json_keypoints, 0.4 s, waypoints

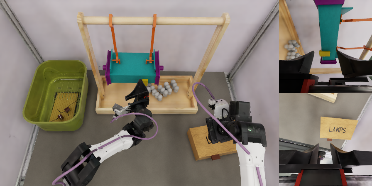R 271 -322 250, 40 11 -91, 27 -96 1, 43. L 482 -4 281, 93 36 2, -3 0 100, 88. Camera 4 -2 1050, 50 0 -86, 1 -100 1
{"right": {"points": [222.4, -334.5, 359.5, 262.4, -291.3, 250.3, 279.4, -352.3, 250.7]}, "left": {"points": [370.0, -47.3, 277.9, 480.4, -4.1, 334.7, 483.2, -3.8, 226.9]}}

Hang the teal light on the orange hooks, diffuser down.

{"right": {"points": [222.3, -334.5, 359.5, 262.4, -291.0, 250.3, 279.6, -353.0, 250.8]}, "left": {"points": [312.8, -51.8, 276.8, 423.4, -9.3, 333.6, 426.6, -9.6, 226.3]}}
